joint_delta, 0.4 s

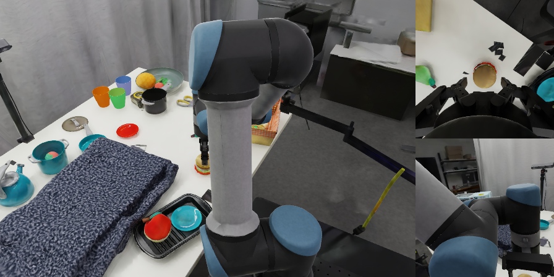R joints -232 -70 122 -142 -90 98, 408 -299 73, 0 -1 -100, -50 86 -1, 85. Camera -49 472 892, 38 -67 -64, -87 -50 0

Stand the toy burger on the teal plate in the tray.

R500521507475500500501
